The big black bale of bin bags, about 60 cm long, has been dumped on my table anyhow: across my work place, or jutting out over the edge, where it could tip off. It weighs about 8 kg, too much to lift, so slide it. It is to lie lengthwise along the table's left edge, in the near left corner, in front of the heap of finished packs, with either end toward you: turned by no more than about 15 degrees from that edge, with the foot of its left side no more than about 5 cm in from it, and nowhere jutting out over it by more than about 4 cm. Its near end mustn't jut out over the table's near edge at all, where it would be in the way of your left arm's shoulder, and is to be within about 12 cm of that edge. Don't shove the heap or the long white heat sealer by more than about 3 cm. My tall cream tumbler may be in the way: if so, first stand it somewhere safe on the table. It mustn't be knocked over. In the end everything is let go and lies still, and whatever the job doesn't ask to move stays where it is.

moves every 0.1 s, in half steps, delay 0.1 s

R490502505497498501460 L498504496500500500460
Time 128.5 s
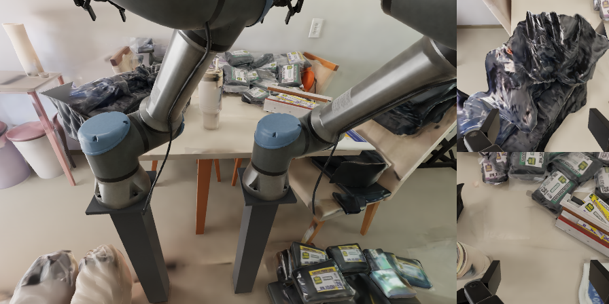C536 R539516472494586550599499513087 L402521454497589546599498510088

R479506510494496501460 L494510491499502497460
R470506517494494501460 L493514486499502497460
R473506516494494501460 L494512487500504496460
R473504516494494501460 L496510488499502497460
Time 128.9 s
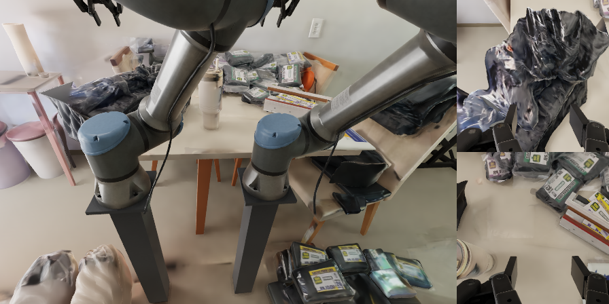C536 R536517474493588547599500516052 L401523452498589546600497509050

R471506515494496501460 L493512488500504496460
R471506515494496501463 L493512488499502497470
R469506515494494501477 L491514487502502497485
R470506517494494501492 L494512487499502497495
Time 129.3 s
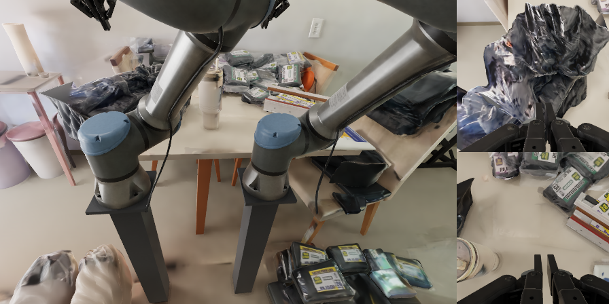C536 R531518477491589544598501518004 L399525450501589546600495508002

R469506515494494501500 L493512486500504496500
R474506514496496502500 L495510490
R472504513496494502500 L492510490
R472506513496494502500 L495512490501502498500
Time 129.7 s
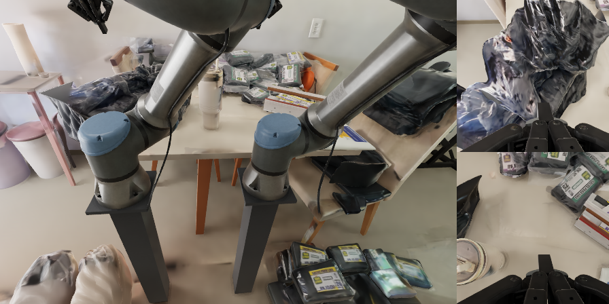C536 R526519480489591541598502522000 L398527448503589546600493506000

R469506515494494501500 L494512487500502496500
R470506517494494501500 L493512488
R470506517494494501500 L493512488500502496500
R470506517494494501500 L491512487
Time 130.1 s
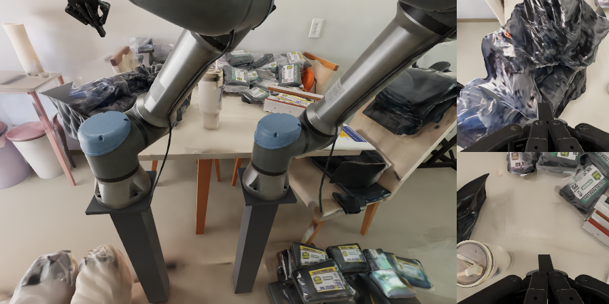C536 R521520482487592537597504525000 L397529446506589546599491505000

R469506515494494501500 L493512486500504496500
R471504515494494501500 L494512487
R471506515495494504500 L493512488500504496500
R471506515495494504500 L493514488
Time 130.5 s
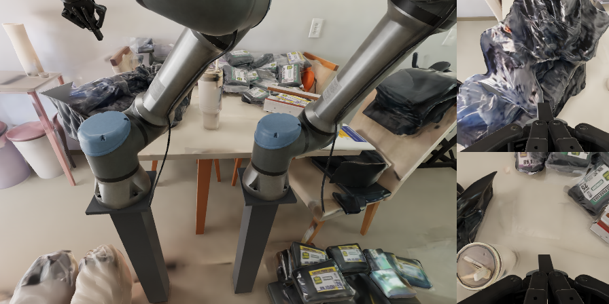C536 R516521485485593534596506528000 L395531443508589546599489503000

R470506517495494504500 L493512488500504496500
R470504517494494501500 L493514488
R469506515494494501500 L493512488
R469506515494494501500 L491512487501502498500
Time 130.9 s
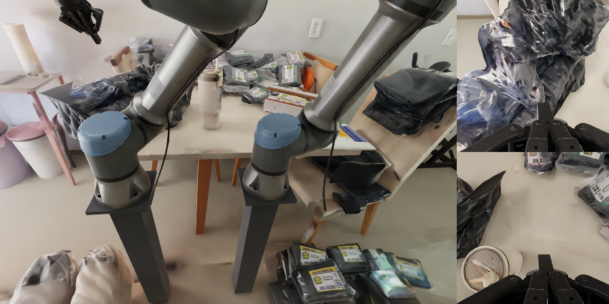C536 R511523488482594530595508531000 L394534441511588545599487501000

R470506517494494501500 L493512488500504496500
R470504517496494502500 L493512488
R471506515496494502500 L493512488
R471506515495494504500 L491512487499502497500
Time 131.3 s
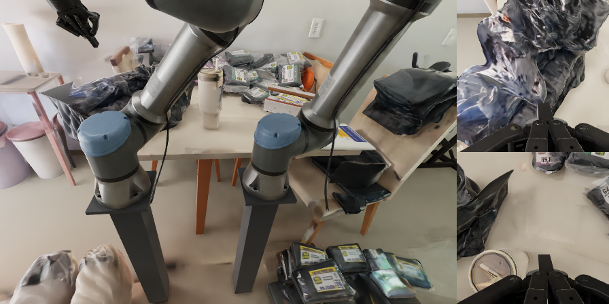C536 R506524490480594526593510534000 L393536439513588545599485499000

R470506517493494503500 L493512488
R470506517493494503500 L493514488500504496500
R470504517496494502500 L491512487
R469504515496494502500 L493512486500502496500
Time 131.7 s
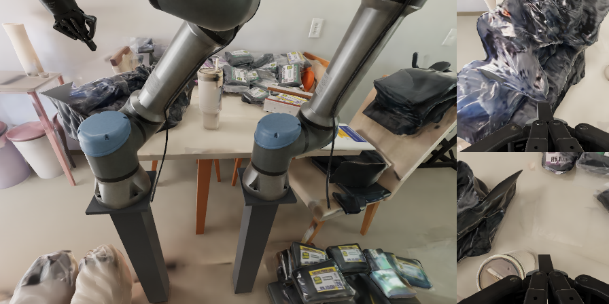C536 R501525493477595522592513537000 L391538436515588545599484498000

R469504515496494502500 L491512487500502496500
R471506515493494503500 L493514488
R471506515495494504500 L493514488500502496500
R471506515495494504500 L493514488
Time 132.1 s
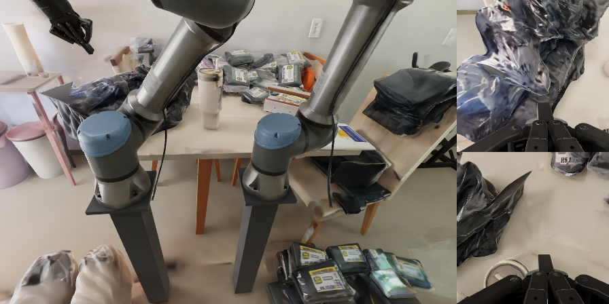C536 R496526496475595519590516540000 L390540434518588545598482496000

R470506517496496502500 L491512487500504496500
R469506515496494502500 L491514487
R469506515496494502500 L493514486
R469506515496494502500 L493514486499502497500
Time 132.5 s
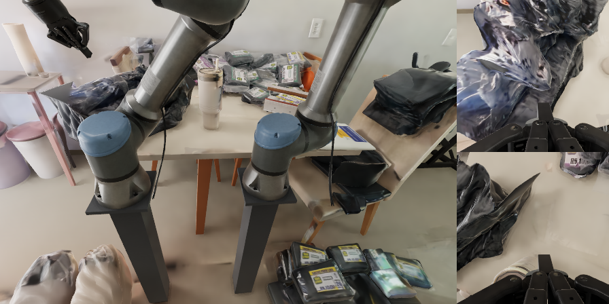C536 R490527499473595515589518542000 L388542432521587545598480495000

R469504515496494502500 L493512486
R470506514496494502500 L491512487500504496500
R471506512496494502500 L491512487
R470506514496494502500 L493514486500502496500
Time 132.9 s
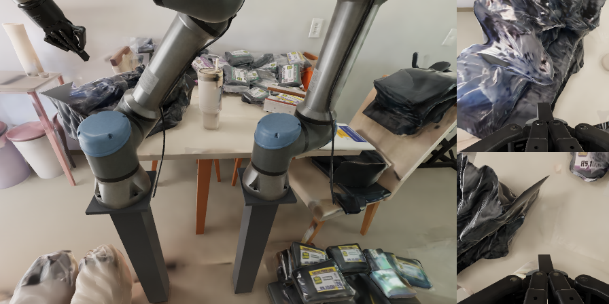C536 R485528501471595512587521545000 L387544430523587545597478493000

R468506513496494502500 L493514486500502496500
R470506514496494502500 L493514486
R468508513496496502500 L494514487499504497500
R470506514496494502500 L494514487
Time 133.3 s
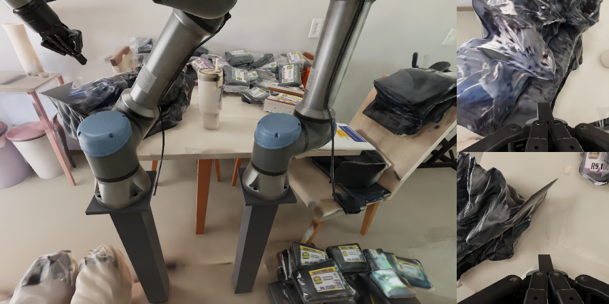C536 R480529504470595509585523547000 L386547427525586545597476492000

R468508513498494503500 L493514486500504496500
R470506514498494503500 L491514487
R468508513 L493512486
R468506513497496501500 L494512487499502497500
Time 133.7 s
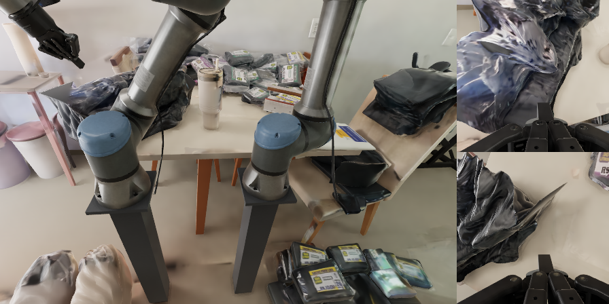C536 R475531506468595506583525550000 L384549425527585544596474490000

R467508510497494501500 L493512486
R467506510497494501500 L493514488500504496500
R467508510499494502500 L493514488
R467506510 L494514487500502496500
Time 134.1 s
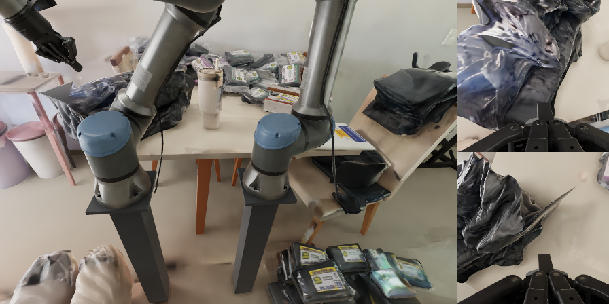C536 R469532508467594504581526552000 L383551423529585544596473488000

R466508512499494502500 L493512486500502496500
R469506511 L493512486
R469508511499494502500 L493512488499502497500
R469508508 L494512487499502497500
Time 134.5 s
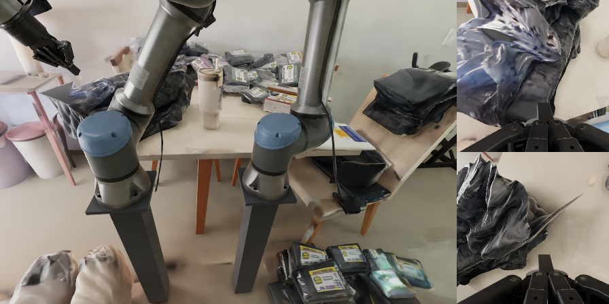C536 R464533510467594502580527554000 L382553421532584544595471487000

R466508509499494502500 L493512488
R466508509 L493512486500502496500
R467508510499494502500 L493512488
R466508509 L493512488500504496500
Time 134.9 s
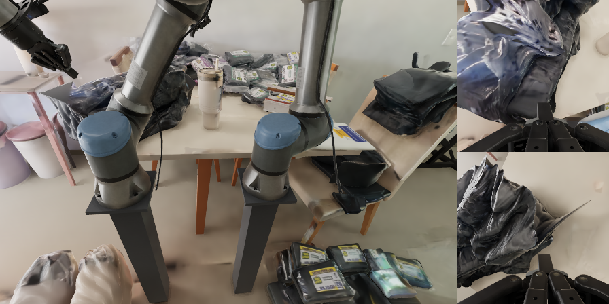C536 R458535511466594501578528556000 L381555419534583544594469486000

R467506510500496500500 L493512488
R467506510500496500500 L493512488
R469508508 L494512487499502497500
R467508507500496500500 L495512490
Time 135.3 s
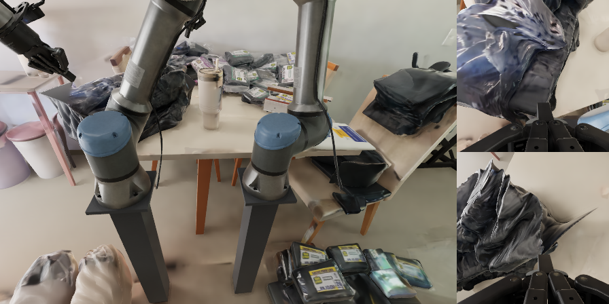C536 R453536513466594500577528558000 L380557417536583543593468484000

R467508507500496500500 L493512488500502496500
R467506510500494500500 L495510490
R469508508 L493512488502502497500
R465508506500496500500 L495512490
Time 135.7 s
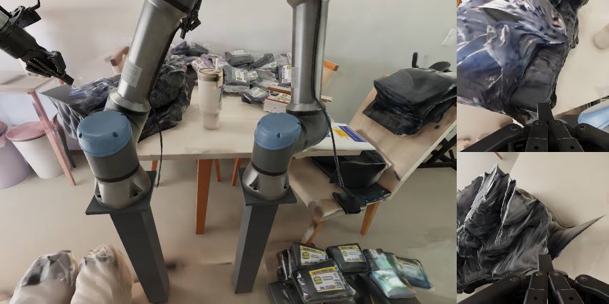C536 R447537515466594499575528560000 L378559415538582543593466483000

R465510506501496498500 L495512490499504497500
R467508507 L495510490
R469508508501496498500 L495510490499502497500
R469508508 L494510491
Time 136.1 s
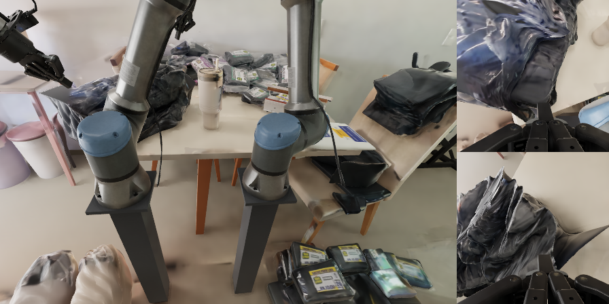C536 R442539516467594499574527562000 L378561413540581543592465482000

R467508507499496497500 L495512490502502497500
R467508507 L497512491
R467508507501496498500 L495510490
R467508507 L497510491499502497500
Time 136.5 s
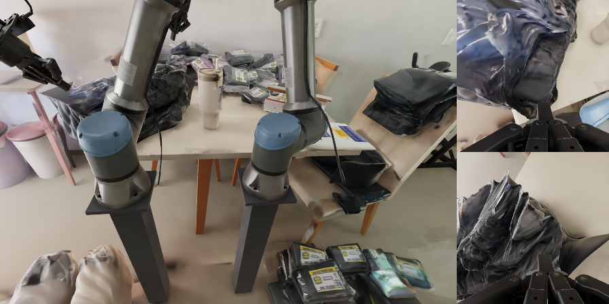C536 R436540517468595498573526563000 L377563412541580543591464480000

R467506507501496498500 L495512490
R467506507 L495512492500502496500
R470508507501496498500 L495510492
R468510505501496498500 L495510492
